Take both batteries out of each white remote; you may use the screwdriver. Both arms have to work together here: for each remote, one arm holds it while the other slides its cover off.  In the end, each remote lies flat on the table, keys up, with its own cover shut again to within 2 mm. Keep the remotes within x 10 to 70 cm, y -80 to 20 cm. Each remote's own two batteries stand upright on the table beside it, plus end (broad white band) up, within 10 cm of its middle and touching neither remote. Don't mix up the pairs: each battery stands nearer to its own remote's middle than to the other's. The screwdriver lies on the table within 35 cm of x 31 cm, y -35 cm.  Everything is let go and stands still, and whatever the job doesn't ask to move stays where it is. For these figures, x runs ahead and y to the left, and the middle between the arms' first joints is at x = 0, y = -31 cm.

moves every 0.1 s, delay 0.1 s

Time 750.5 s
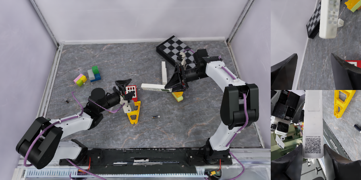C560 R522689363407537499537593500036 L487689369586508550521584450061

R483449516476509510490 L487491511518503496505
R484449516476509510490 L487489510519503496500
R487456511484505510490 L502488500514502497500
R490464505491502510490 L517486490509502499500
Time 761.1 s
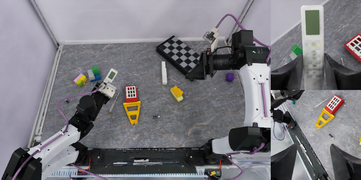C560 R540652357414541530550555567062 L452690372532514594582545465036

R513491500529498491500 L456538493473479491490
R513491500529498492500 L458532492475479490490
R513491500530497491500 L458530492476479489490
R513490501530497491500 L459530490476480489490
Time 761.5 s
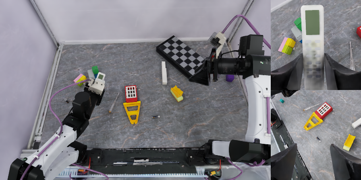C560 R542648354416539539552531580062 L438698372515531594592531475036

R512490501530497491500 L461529489476481488490
R509494504522497494500 L464529488476482488490
R505497506514497497500 L466529488476483488490
R503499508507498499500 L467531487475483487490
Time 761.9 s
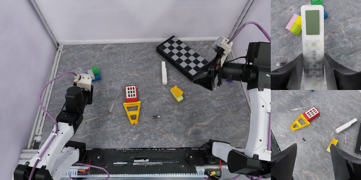C560 R545645352419535547552504585062 L422703370497548587598518493036

R502501509504498501500 L467530487476483487490
R502501508502499501500 L466533487476483487490
R502501508 L467535486477483486490
R501502507 L474541487480485488490
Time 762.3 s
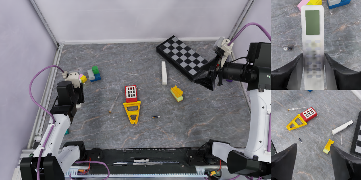C560 R546645353419535547551502586062 L410709369488563577599510508036

R500501505 L482544488483488489490
L494533490488493491490
L500532493492496493490
L502530494496497495490
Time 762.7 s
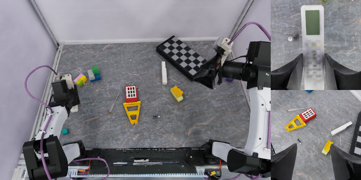C560 R546645355418534547551502586062 L404718367485574566598504518036

L503534494496498496490
L503536492495498496490
L502531493496499497490
L502525495498499497490
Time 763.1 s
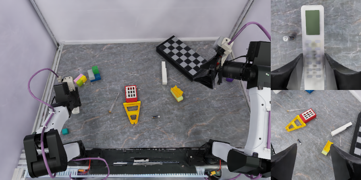C560 R546645355418534547550502586062 L404724367486575565598503518036

L502522494498498497490
L502522493497498497490
L502522492496498497490
L502524491496498497490
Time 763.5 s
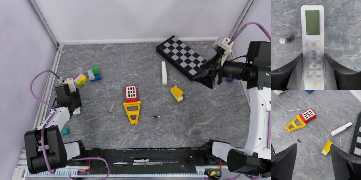C560 R546645355418534547550502586062 L404727368486574566598503518036

L502523490495498497490
L502520490495498497490
L502517490495498497490
L502515490496498497490
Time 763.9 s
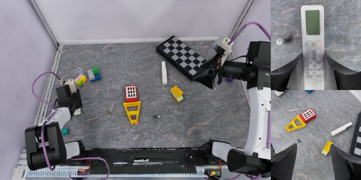C560 R546645355418534547550502586062 L404730368486574566598503518036

L502516489495498497490
L502516488495498497490
L503516488494498497490
L502515489495499497490
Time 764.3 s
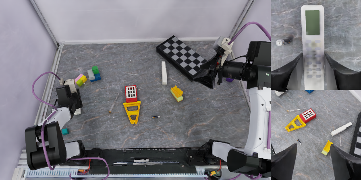C560 R546645355418534547550502586062 L404730368486574566598502519036

L502509493497499498490
L501505495
L501501498
hold
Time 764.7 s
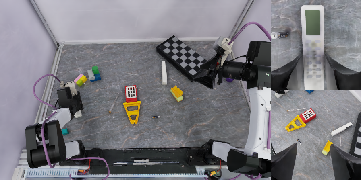C560 R546645355418534547550502586062 L404734365486576563598501520036

hold
L501501500499500500490
L501503500
L500503500
L500503500
L500502500
L500502500
L500502500
L500502500
L500502500
L501502500
L501502499
L501502499
